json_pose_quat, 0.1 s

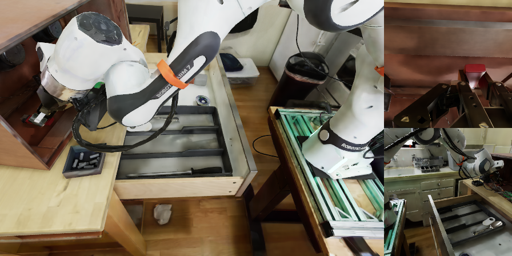R 878 37 38, 69 -5 -72, 7 100 -1, 23. Camera 494 381 414, -3 -67 -74, -100 -2 6
{"arm": {"position": [0.878, 0.037, 0.038], "rotation": [0.375, 0.030, 0.927, -0.017], "gripper": 0.023}}

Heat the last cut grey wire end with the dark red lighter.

{"arm": {"position": [0.889, 0.040, 0.028], "rotation": [0.372, 0.029, 0.928, -0.011], "gripper": 0.000}}
